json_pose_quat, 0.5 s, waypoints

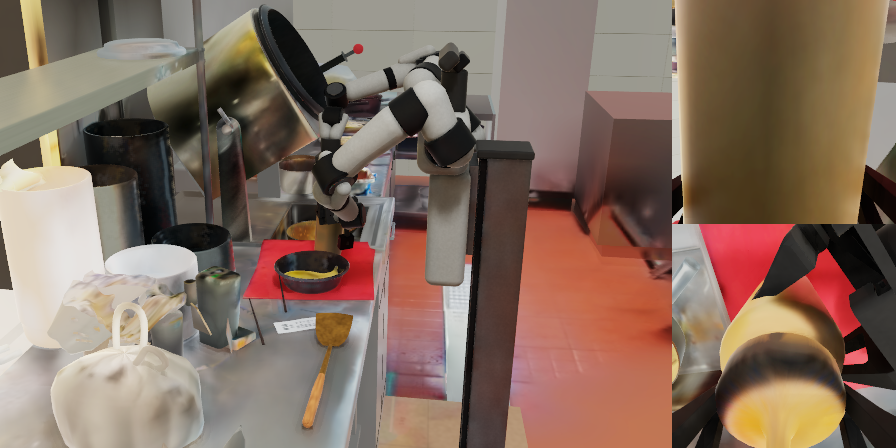R 314 -310 351, 0 1 -100, 13 99 1, 60. L 316 -306 273, 52 -81 -26, 84 54 0, 74. Camera 23 1727 978, 13 -93 -34, -99 -13 0
{"right": {"position": [0.314, -0.310, 0.351], "rotation": [0.002, 0.065, 0.998, 0.003], "gripper": 0.060}, "left": {"position": [0.316, -0.306, 0.273], "rotation": [0.534, 0.382, 0.696, -0.291], "gripper": 0.074}}

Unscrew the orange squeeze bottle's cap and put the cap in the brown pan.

{"right": {"position": [0.316, -0.307, 0.363], "rotation": [0.004, -0.025, 1.000, 0.002], "gripper": 0.045}, "left": {"position": [0.319, -0.304, 0.272], "rotation": [0.537, 0.380, 0.695, -0.292], "gripper": 0.064}}
